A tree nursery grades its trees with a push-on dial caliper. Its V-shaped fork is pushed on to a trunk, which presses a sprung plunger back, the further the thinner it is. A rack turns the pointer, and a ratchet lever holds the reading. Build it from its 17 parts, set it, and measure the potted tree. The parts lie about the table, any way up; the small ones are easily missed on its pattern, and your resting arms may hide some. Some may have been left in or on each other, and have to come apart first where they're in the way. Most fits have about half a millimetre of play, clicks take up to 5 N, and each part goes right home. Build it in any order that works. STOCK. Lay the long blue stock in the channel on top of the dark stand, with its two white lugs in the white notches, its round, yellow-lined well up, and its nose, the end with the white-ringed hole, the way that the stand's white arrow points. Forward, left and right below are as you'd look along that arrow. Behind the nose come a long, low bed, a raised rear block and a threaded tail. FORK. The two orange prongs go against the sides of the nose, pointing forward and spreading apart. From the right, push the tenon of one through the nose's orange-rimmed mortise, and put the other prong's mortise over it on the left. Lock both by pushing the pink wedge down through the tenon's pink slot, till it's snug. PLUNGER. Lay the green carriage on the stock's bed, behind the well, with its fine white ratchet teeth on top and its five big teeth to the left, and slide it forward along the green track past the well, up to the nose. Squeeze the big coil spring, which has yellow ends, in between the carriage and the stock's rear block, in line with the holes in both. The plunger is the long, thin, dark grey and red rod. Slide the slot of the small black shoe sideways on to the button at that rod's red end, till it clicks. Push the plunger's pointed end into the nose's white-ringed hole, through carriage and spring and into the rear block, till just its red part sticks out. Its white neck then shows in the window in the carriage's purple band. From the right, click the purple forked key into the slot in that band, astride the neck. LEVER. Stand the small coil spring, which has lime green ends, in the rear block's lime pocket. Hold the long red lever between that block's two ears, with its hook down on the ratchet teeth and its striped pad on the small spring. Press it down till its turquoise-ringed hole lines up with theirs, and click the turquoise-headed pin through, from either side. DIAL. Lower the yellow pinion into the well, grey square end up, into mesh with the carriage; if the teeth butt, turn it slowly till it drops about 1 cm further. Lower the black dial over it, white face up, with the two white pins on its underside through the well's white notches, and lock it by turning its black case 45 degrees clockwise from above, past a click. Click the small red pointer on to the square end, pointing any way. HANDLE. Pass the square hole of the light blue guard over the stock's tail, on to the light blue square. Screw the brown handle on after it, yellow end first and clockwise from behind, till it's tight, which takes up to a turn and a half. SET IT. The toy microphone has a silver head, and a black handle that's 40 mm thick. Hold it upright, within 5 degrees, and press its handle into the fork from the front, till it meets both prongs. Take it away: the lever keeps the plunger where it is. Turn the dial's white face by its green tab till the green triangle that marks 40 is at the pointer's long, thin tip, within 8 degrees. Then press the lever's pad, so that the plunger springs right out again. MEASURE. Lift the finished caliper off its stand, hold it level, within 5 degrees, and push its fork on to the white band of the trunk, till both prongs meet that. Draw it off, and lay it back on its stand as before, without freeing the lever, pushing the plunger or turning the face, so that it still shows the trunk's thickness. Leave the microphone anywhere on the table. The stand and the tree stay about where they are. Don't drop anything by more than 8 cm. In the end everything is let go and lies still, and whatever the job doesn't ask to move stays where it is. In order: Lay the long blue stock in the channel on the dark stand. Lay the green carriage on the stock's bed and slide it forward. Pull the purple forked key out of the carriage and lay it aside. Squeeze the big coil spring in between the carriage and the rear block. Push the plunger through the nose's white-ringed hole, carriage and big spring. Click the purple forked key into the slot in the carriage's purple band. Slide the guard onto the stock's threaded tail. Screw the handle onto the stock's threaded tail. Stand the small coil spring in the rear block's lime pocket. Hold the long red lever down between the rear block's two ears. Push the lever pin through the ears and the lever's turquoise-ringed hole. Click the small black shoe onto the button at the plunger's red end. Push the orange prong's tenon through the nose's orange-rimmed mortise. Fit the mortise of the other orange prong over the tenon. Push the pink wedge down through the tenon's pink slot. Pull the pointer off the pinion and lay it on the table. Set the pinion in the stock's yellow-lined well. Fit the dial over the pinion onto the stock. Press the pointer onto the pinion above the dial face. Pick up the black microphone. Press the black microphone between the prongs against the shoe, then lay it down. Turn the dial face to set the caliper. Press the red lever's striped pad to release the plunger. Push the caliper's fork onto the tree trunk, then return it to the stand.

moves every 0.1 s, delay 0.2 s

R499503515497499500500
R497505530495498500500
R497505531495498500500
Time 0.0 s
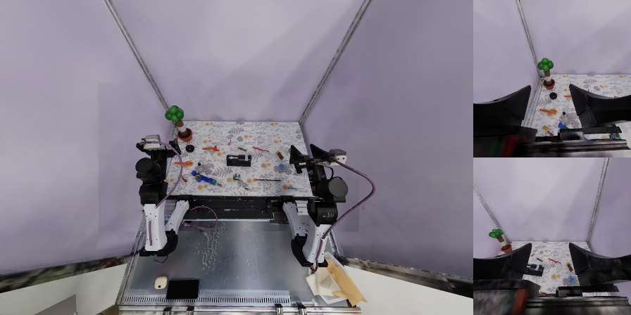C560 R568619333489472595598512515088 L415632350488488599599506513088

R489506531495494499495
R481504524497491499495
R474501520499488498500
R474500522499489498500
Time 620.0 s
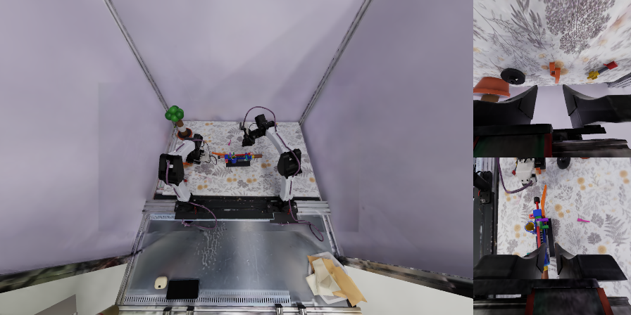C560 R508698389417556499506511599024 L413729376475597507487504401057

L486504491498499507500
L487503491498499507500
L487502491498499507500
L487502491498499507500
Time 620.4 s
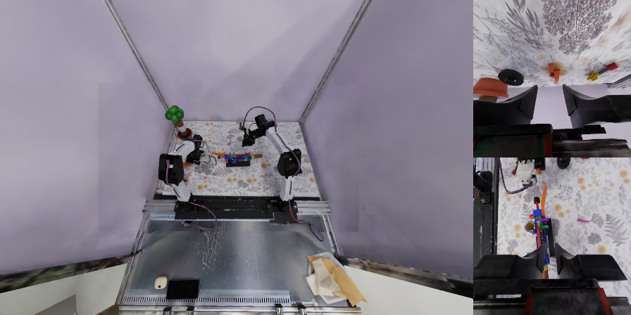C560 R508698389417556499506511599024 L412730376475597507487504401057

L487502490498499507500
L488501492498499506500
L491499495499499504500
L495497499
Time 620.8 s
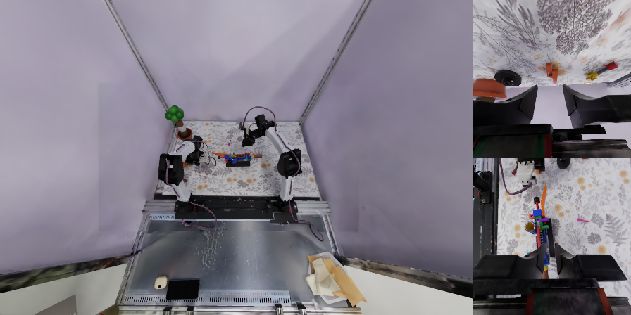C560 R508698389417556499506511599024 L411731374472596505487502401057

L498498499
hold
hold
hold
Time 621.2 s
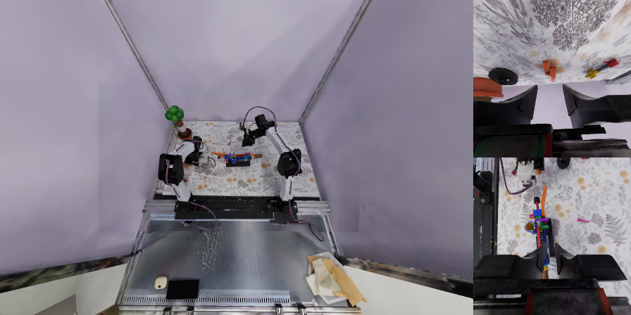C560 R508698389417556499506511599024 L409731374469595505488501401057

hold
hold
hold
hold
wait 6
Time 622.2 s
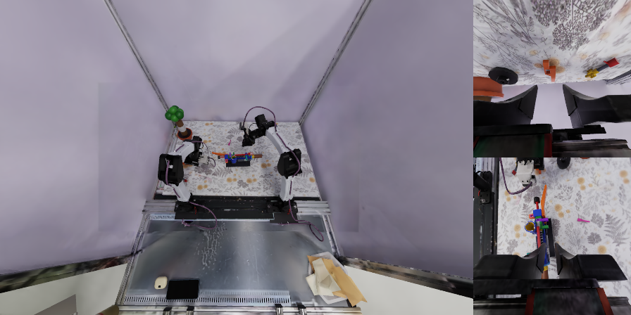C560 R508698389417556499506511599024 L409731374469595505488501401057

L499507504502500501500
L497513508505500501500
L495518508505500501494
L495520509505500501494
L496514510504500501500
L496514510503500501500
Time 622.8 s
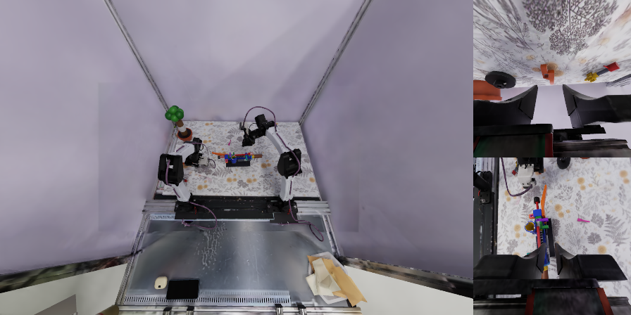C560 R508698389417556499506511599024 L408734373469595505488502401055

L496514509
L496516506
L496517504
L497516503
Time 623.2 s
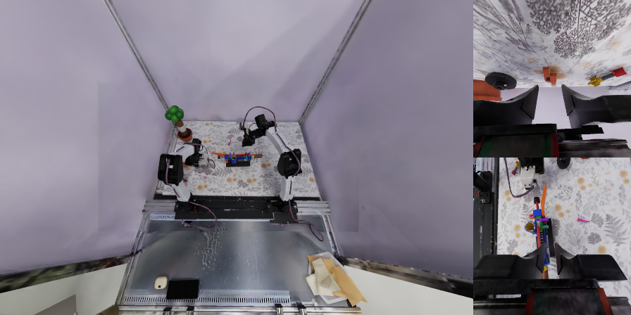C560 R508698389417556499506511599024 L407736374469595508488505401052

L497516503499500502500
L496516502
L496514503
L496511503
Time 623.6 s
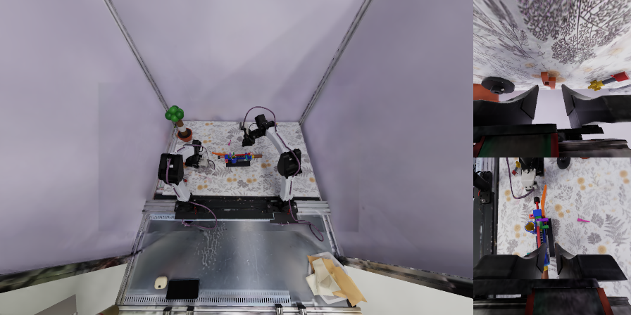C560 R508698389417556499506511599024 L407739373469595508488504401052

L497508504
L497508504
L497508503
L498506503
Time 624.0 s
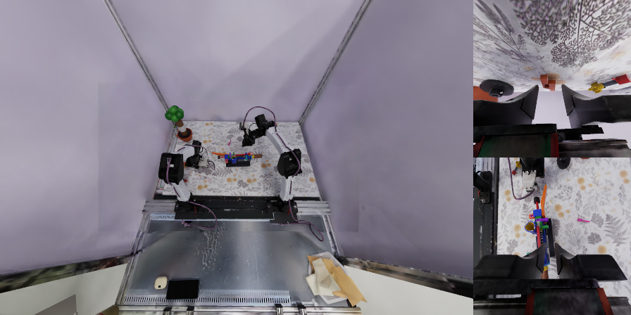C560 R508698389417556499506511599024 L407741373469595507487504401052

L498503502
hold
hold
hold
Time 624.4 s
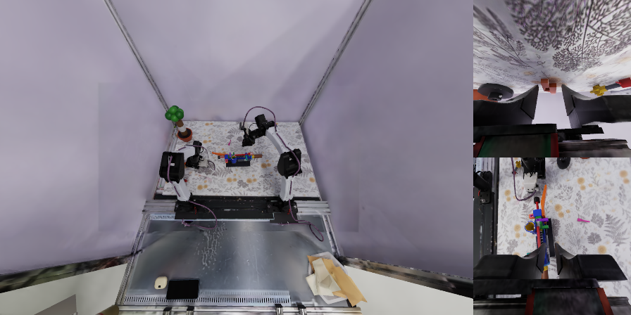C560 R508698389417556499506511599024 L406743374468595507487503401052

hold
hold
L500500500499500499460
L500500500499500499460
L501500500499500500460
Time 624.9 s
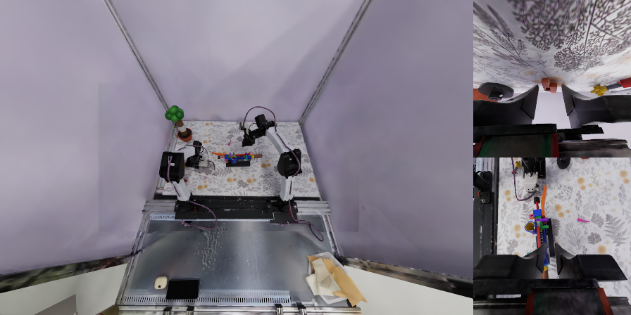C560 R508698389417556499506511599024 L406742374468594507487503401046

L501500500500500499472
L501500500500500499472
L501499500500500499472
hold
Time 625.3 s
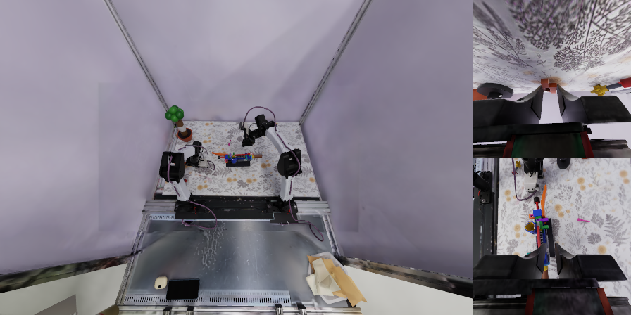C560 R508698389417556499506511599024 L406743374467594507488503401029

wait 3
R497495499501501505500 L503491496498499499490
R495490499501503510500 L505484491496499498490
R493485498501504514500 L514475492498497492490
R490473499502504518500 L523469495503495487490
R493464494503505523507 L533464498506493482490
R497463487501506526507 L542464499508492478490
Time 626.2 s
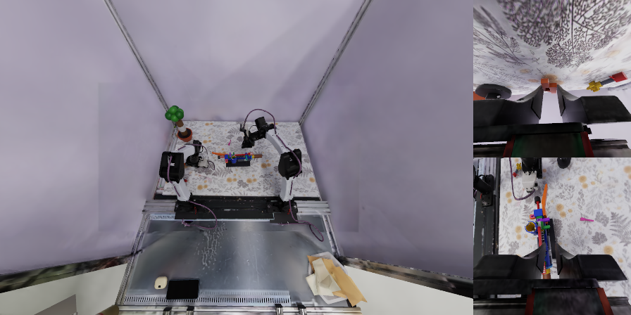C560 R507701387415553499508514599024 L407740372471596502488498401029

R499469488500505521505 L535475499506494483490
R499466489501505522505 L539478497504494482490
R498464488501505524500 L541478496503493480490
R500473487500504520500 L535479499504494483490
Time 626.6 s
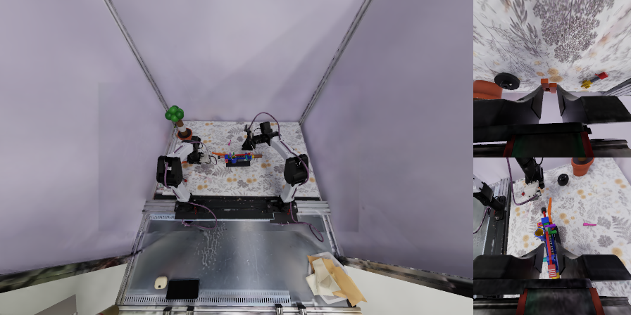C560 R507697383407537505513519597030 L416732372487599507494506400029

R501469485501504521500 L539473500505494481490
R501464485503505523500 L542472499504493479490
R502470485502504519500 L537476500503495482490
R503469483502505520508 L541474500503495480490
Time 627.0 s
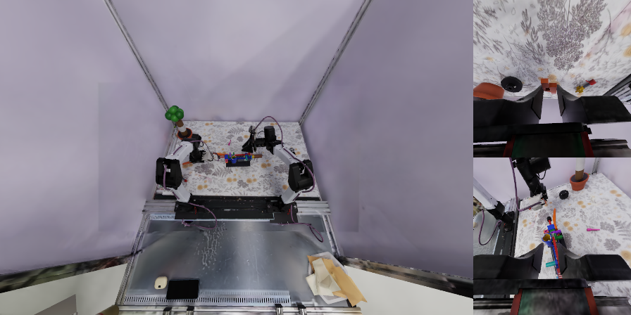C560 R508694377403521510516526595034 L424727371501600507500507400029

R504467484503506522508 L544472499502495478490
R504474485502505518506 L538475499502495481490
R504481486500506518500 L542471500502495479490
R502483489499508517500 L545469499500495477490
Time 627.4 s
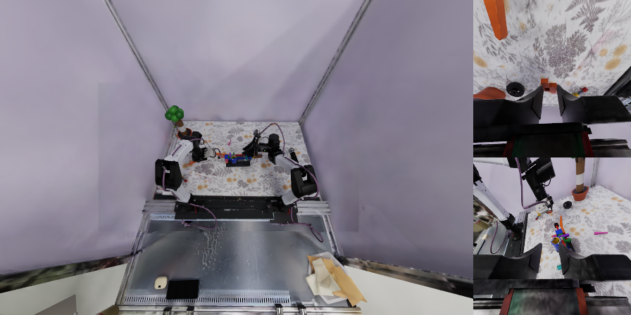C560 R509691370401505514515533593041 L433722372517598508505507400029

R503489490499507514500 L540473499500496480490
R493491492499506510500 L544470499500497478490
R483489495500504507500 L546470497498497477490
R483493496500503504500 L540473497499498480490
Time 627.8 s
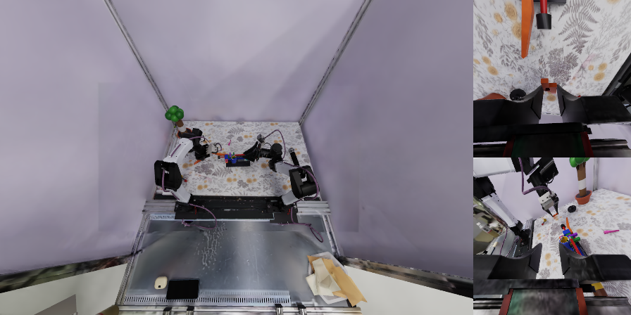C560 R510691364402495518514540591041 L442716372533594509511505401029

R488497499500503503500 L544469498498498478490
R497497505500505502500 L546469497496499477490
R500497506500505502500 L541472498497499480490
R500498505500505502500 L544471498495500478490
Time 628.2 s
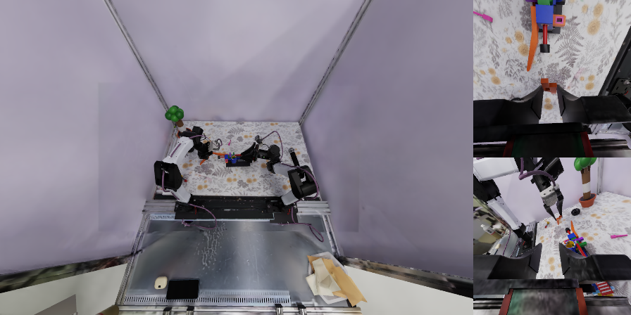C560 R505690362402492516512541591041 L451711371547588507513500401029

R500498505500504502500 L546473496493500477490
R500498504501503502500 L540477497493500480490
R499497502 L544474497492501478490
L547471497491502477490
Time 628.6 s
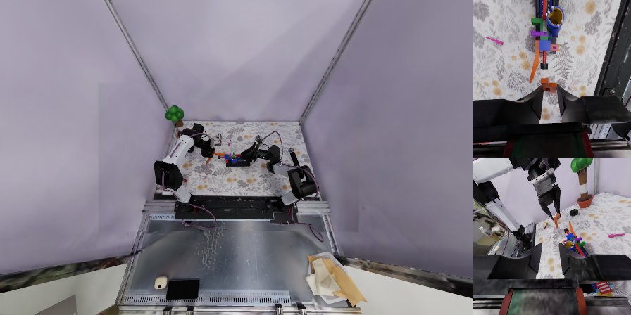C560 R506690363402491519514541590041 L461704371561579504514495401029

L541475497493502480490
L544472496492503479490
R500502500 L546470495490504478490
R500503500 L540472499493504480490
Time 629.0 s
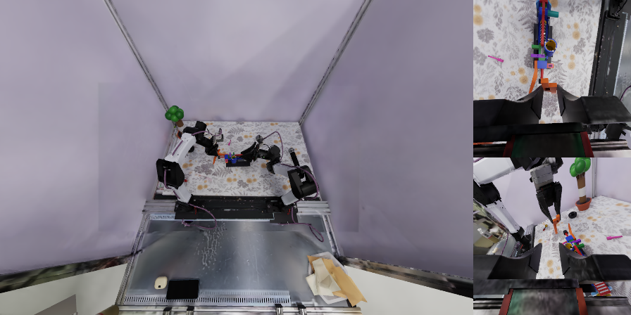C560 R505688363403489520515540590041 L470699371572569499512486402029

R500503500 L543470498491505479490
R500502500 L544468496490505478490
L539471497492505481490
L540470496491506481490
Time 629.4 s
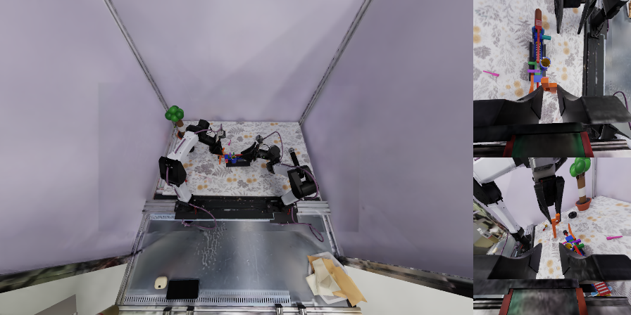C560 R505689363403489520515540590041 L479694371581558492508476403029

L537471497491506481490
L537470498492506481490
L529475497494506485490
L527477497495506487490
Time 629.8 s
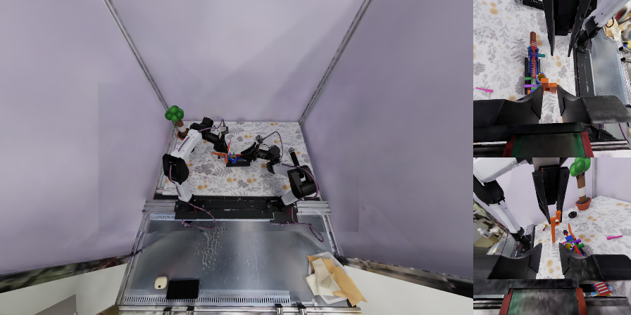C560 R505689363403489520515540590041 L488688371588546485501467406029

L525479498496506488490
L524482496496506489490
L522484496497506490490
L520483497498505490490
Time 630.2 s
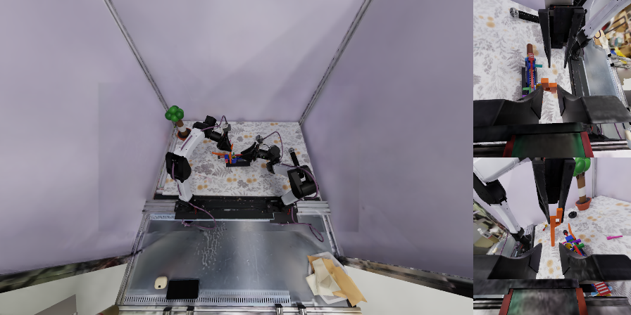C560 R505689363403489520515540590041 L493685371590538480496462408029

L519483498498505490490
L519483498498505490490
L520484498498505491490
L517486497499505492490
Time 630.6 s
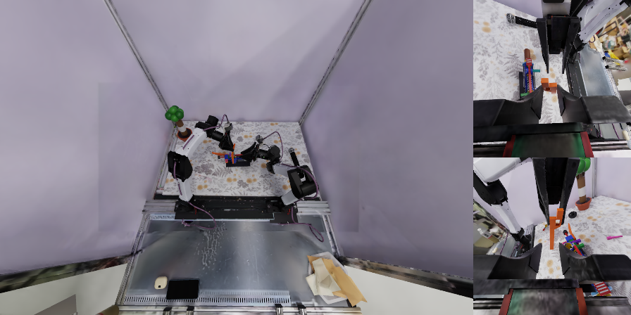C560 R505689363403489520515540590041 L496684371591534477493459409029

L514487496500504493490
L511487497501504493490
L509488497501504494490
L509488496501504494490
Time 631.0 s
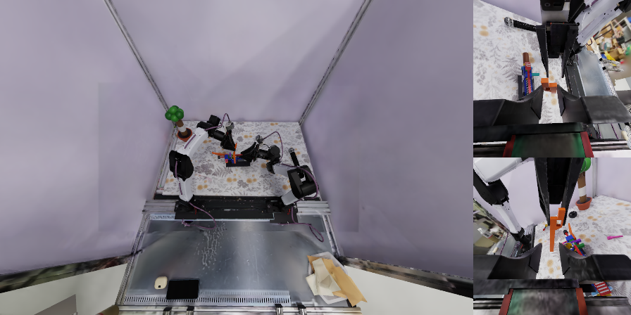C560 R505689363403489520514540590041 L499683371592531476490458410029

L509489496500504494490
L507492496500503495490
L505494498500502497490
L503497500
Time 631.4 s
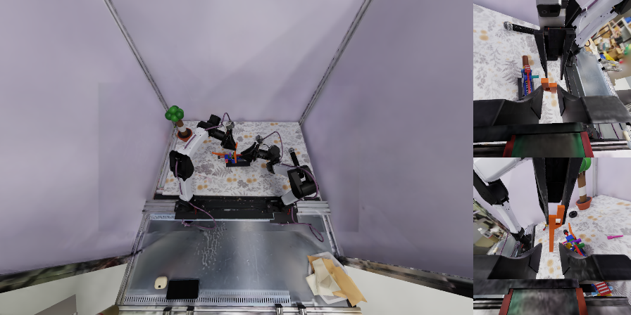C560 R505689363403490520514541590041 L500681370592528474487458410029

L501498501
hold
hold
hold
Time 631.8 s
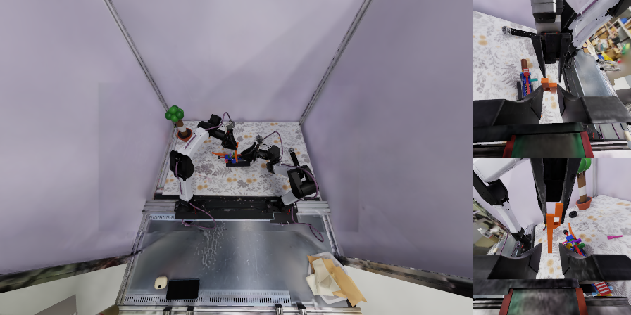C560 R505689363403490520514541590041 L501680370593526473485459410029

hold
R495500503498503499490
R490501507497505498490
R485498507498504498493
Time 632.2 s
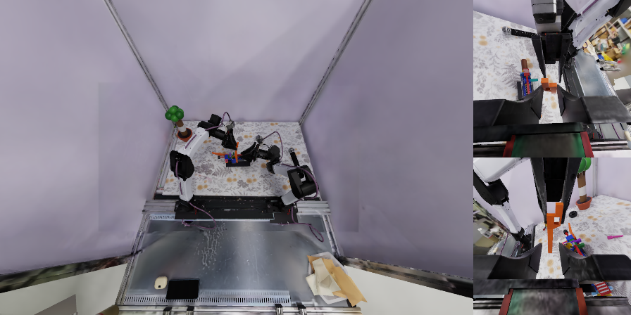C560 R505689363403490520514541590040 L501680370593526473485459410029

R485492508501504499500
R487488508504504500500
R492489508504504501500
R492491507504503501500
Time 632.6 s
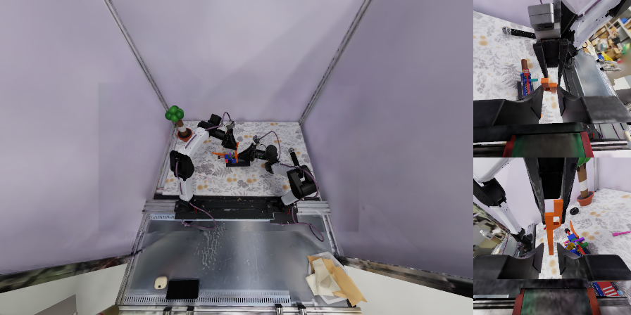C560 R501691363402493521516545588032 L501680370593526473485459410029

R492490507505503501500
R490490507505502501500
R489491507504502501500
R491493507504502501500
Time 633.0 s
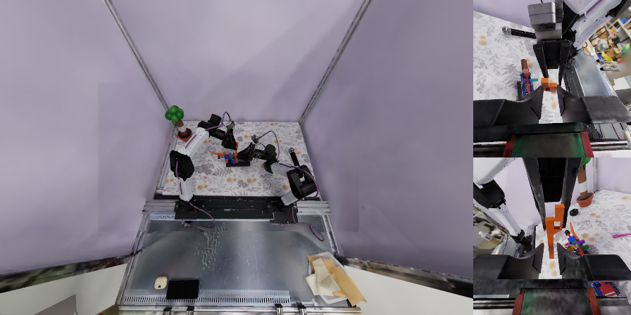C560 R499689363403493521516545588032 L501680370593526473485459410029

R493494507504502501500
R496494506504502500500
R497493506504502501500
R497493506504502501500
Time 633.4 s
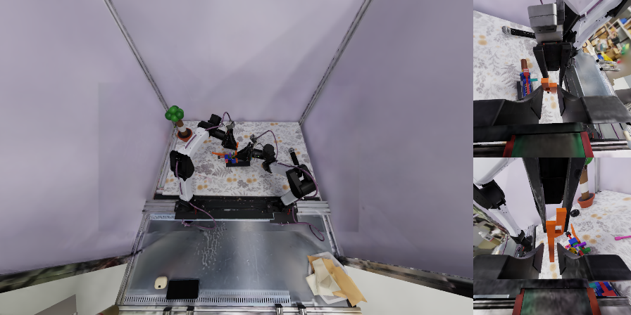C560 R498689363402493521516545588032 L501680370593526473485458410029

R497493506504502501500
R498493505504502501500
R499495503503502501500
R500498502
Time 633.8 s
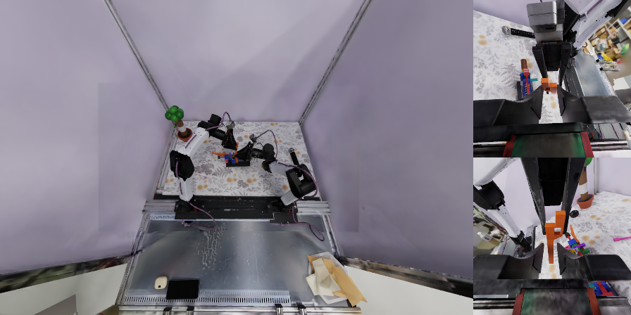C560 R497689364403492522516544588032 L501680370593526473485458410029

hold
hold
hold
hold
